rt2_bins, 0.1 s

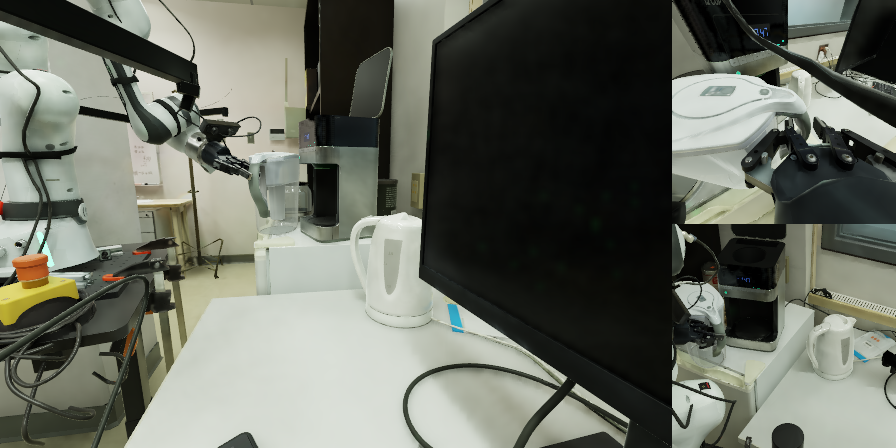R 439 101 193, 70 -58 -41, -65 -76 -3, 40. Camera 364 -817 221, 34 92 -19, 94 -34 0

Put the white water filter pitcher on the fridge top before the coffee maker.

0 128 128 128 128 128 128 140
